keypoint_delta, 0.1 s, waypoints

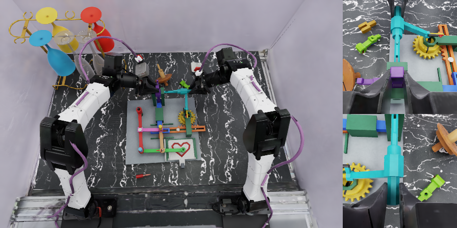R 94 707 392, -86 50 -2, -6 -5 100, 16. L -51 676 384, 97 25 5, 6 -3 -100, 16. Camera 839, 1 93 37, 100 -1 0

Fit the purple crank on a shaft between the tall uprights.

R484498500499499516501500483 L500500500499501516501499484
